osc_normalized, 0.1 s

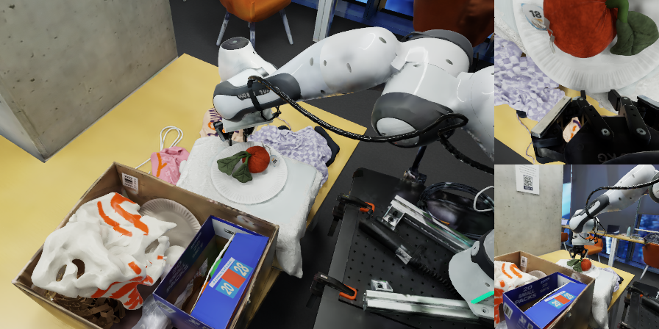R 713 -155 168, -1 2 -100, 74 67 1, 44. Camera 371 536 1010, 26 -57 -78, -91 -41 0

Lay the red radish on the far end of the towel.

[-0.004, 0.006, 0.006, 0.000, 0.000, 0.000, 0.00]
